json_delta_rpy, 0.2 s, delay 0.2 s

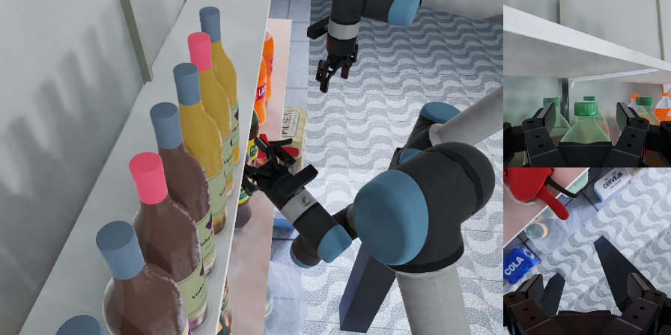R 322 -348 308, -1 -1 -100, -64 -77 2, 85. L 529 -29 334, 71 -64 28, -67 -74 0, 62. Camera 447 626 982, 8 -68 -73, -99 -11 0

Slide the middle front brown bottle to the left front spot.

{"left": {"position": {"x": 24.9, "y": -22.3, "z": -0.3}}}
